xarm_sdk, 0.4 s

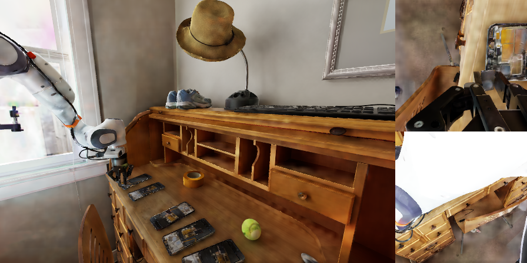R 610 153 208, 1 -1 -100, 100 -5 1, 20. Camera 232 -642 638, 78 60 -19, 61 -79 0
arm.set_servo_cartesian([610.2, 153.2, 208.3, 179.6, 0.6, 87.2])
arm.set_gripper_position(202)

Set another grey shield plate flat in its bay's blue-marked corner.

arm.set_servo_cartesian([622.7, 52.7, 218.4, 180.2, 0.4, 82.0])
arm.set_gripper_position(3)
